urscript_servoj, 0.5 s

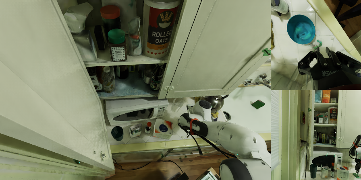R joints -25 10 -9 -136 4 147 -56, 417 -285 81, -1 0 -100, -32 95 0, 35. Camera 312 252 1088, 49 -29 -82, -51 -86 1
servoj([-0.4318, 0.1808, -0.1596, -2.3817, 0.0713, 2.5713, -0.9796])
rq_move(153)

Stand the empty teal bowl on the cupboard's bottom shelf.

servoj([-0.4247, 0.1137, -0.1610, -2.4236, 0.0633, 2.5527, -0.9587])
